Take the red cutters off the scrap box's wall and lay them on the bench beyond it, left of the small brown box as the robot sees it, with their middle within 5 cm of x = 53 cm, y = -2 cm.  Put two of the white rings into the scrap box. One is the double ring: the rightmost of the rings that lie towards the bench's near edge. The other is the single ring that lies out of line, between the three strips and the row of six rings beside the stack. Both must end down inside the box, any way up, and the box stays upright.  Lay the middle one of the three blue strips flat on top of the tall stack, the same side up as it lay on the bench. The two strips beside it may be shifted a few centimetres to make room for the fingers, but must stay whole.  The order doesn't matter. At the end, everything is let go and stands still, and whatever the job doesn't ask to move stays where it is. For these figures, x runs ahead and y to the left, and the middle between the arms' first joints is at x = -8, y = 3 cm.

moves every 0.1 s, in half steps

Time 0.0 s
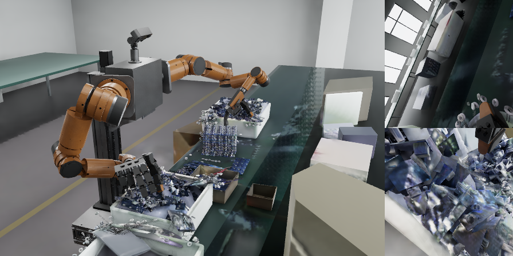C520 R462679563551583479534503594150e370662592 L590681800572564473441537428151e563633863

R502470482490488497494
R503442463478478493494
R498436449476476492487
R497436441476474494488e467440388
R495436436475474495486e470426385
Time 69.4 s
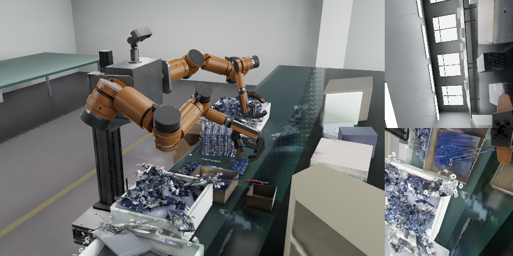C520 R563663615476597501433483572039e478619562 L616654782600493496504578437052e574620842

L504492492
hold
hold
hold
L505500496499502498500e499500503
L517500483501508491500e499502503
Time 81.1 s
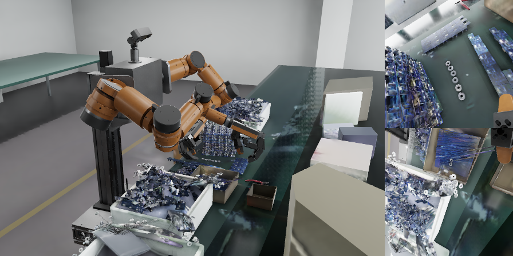C520 R563663615476597501433483572039e478619562 L503706711541591498492502400045e551653822

L457508510490534485500e513484484
L457506510490534485500e513482484
L457504510489532487500e513482484
L461504510487528488500e512484487
L467504510490524489500e511484490
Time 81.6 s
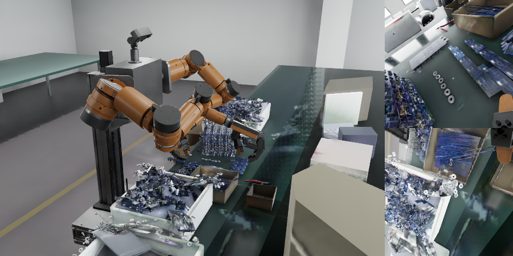C520 R563663615476597501433483572039e478619562 L493707713549584477465494406045e554649819

L472502510493520492500e509488490
L479500508493516494500e506490493
L489500504495510498500e505494496
L496500501e502498499
hold
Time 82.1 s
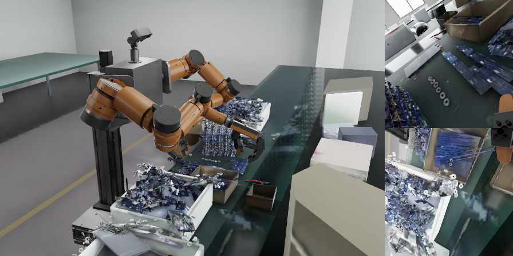C520 R563663615476597501433483572039e478619562 L489708715549581466454491412045e556647817

hold
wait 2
L497518499e498500494
L497550499e500496487
L500554500e501494485
L501526502e499498492
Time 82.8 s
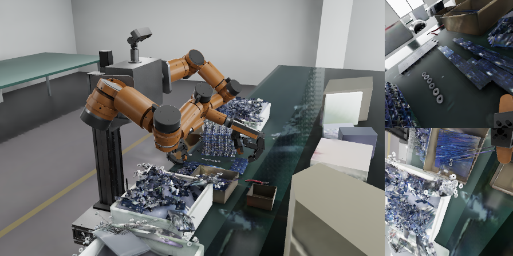C520 R563663615476597501433483572039e478619562 L489715714549580466454491412045e556646815

L500504500
L500500500
hold
hold
L500502500500500500490
L500502500500500500490
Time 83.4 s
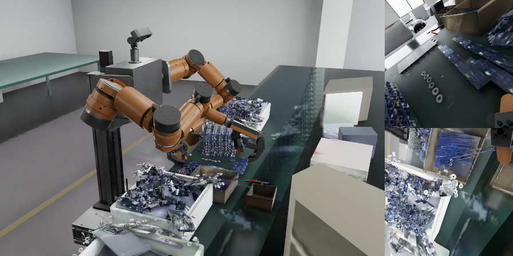C520 R563663615476597501433483572039e478619562 L489716714549581466454491412036e556647815

L500504500500500500488
L500506500500500500490
L500504500500500500491e505492492
L500502500500500500494e505490492
L500500500
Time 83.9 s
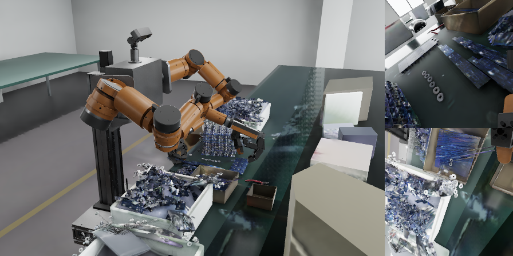C520 R563663615476597501433483572039e478619562 L489716715548581466454491412015e556646815

L500500500
L499494503
L502498499
hold
hold
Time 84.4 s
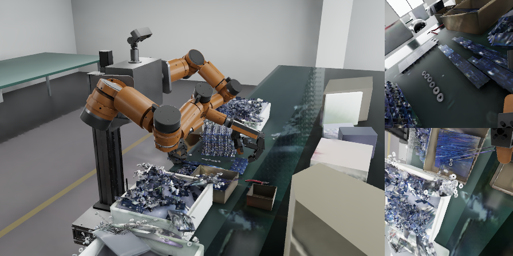C520 R563663615476597501433483572039e478619562 L489716715549581466454491412016e557645815

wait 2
L500478500
L500454500
L529438491
L558430485
L570424487500502500500e549422499
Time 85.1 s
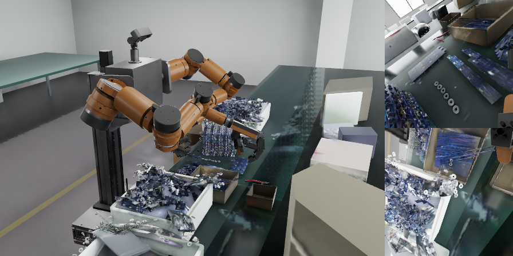C520 R563663615476597501433483572039e478619562 L494703714548581466453491412016e562638815

L569424491e543424507
L570426498499502498500
L570424504
L569426508
L569426513498502501500
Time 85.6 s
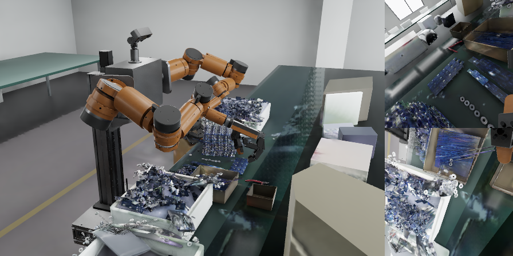C520 R563663615476597501433483572039e478619562 L514681715547581465451491413016e571621821

L567426520
L566426522
L565428527499502498500
L567430531
L554444525
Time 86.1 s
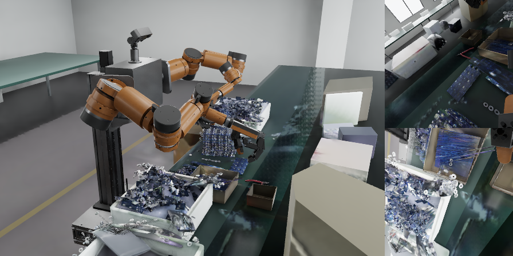C520 R563663615476597501433483572039e478619562 L531663722547581464449491414016e575610831

L540456521500500500500
L521478511
L507494502e499506503
hold
hold
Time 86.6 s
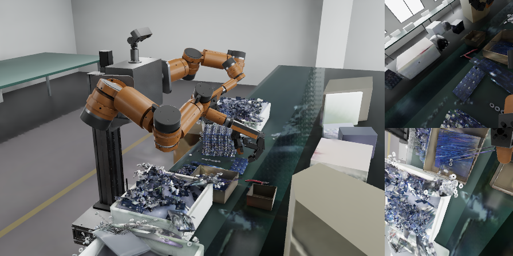C520 R563663615476597501433483572039e478619562 L535658724547581464449491414016e575608835

hold
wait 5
L503508508e500500506
L514526531502502499500e498494524
L527548560503504497500e497484548
L534562586503504497500e494476564
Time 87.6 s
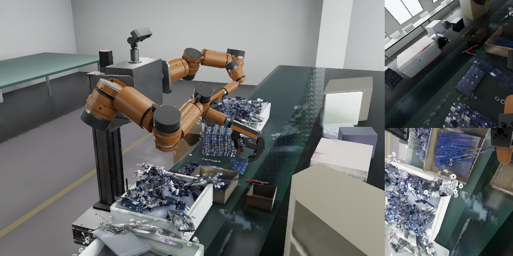C520 R563663615476597501433483572039e478619562 L538665733547580463447492416016e575606842

L534564603e487470575
L530558608e482468579
L524548606503498503500e480466572
L520536593501496504500e478468561
L515522569499494503500e480474550
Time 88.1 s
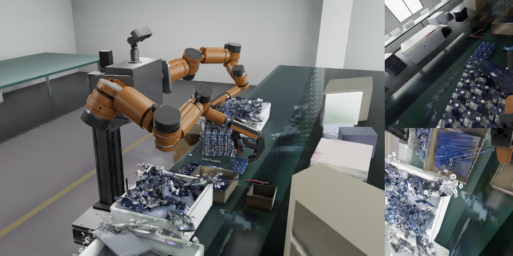C520 R563663615476597501433483572039e478619562 L545678759547580463447492415016e570598860

L507512542e486484531
L504506518e493494511
L501502504
hold
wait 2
L500504500
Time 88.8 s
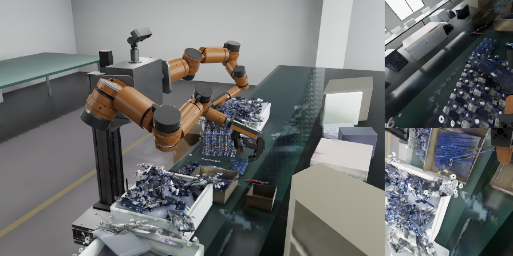C520 R563663615476597501433483572039e478619562 L546679763547581464448492415016e569596863

L500508500
L500508500498500501513
L500504500498500501513
L500500500500498500514
L500498500500500500509
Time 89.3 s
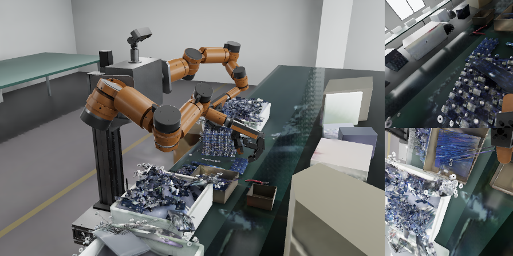C520 R563663615476597501433483572039e478619562 L546680763547581463449491415036e569597863

L501494502500500500510
L503492501500500500507
L501486502500500500507
L501480502
L513460495
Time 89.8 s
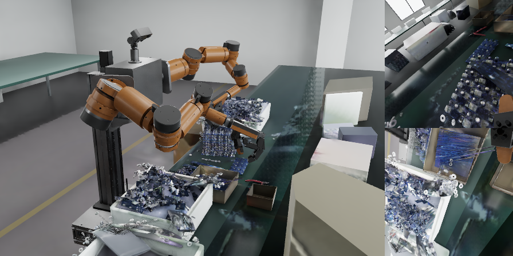C520 R563663615476597501433483572039e478619562 L546676763546581464449491415050e568595864

L524442489
L532438484
L536440482
L530452484e505510496
L526464488e505516496
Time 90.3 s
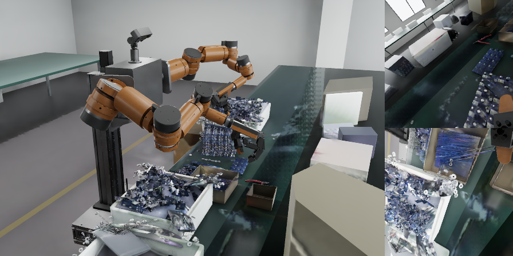C520 R563663615476597501433483572039e478619562 L554662760546581464449491415050e569593863

L514486497
L504496499
hold
hold
hold
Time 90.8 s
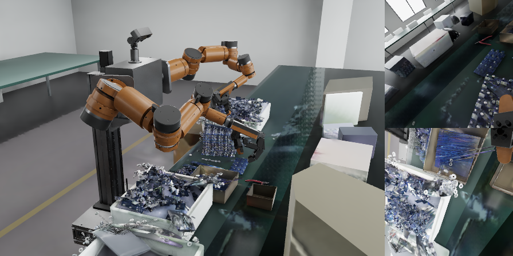C520 R563663615476597501433483572039e478619562 L555661760547581463449491415050e569594863

hold
hold
hold
hold
hold
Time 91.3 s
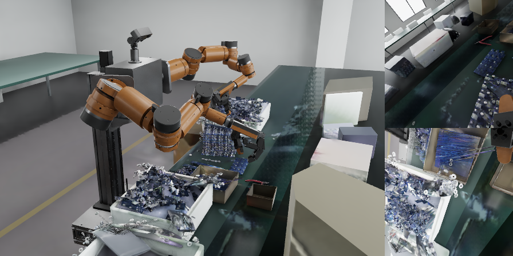C520 R563663615476597501433483572039e478619562 L555660760547581463449491415050e569594863

hold
hold
hold
hold
hold
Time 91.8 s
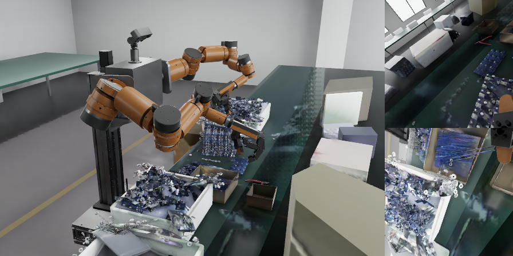C520 R563663615476597501433483572039e478619562 L555660760547581463449491415050e569594863

done
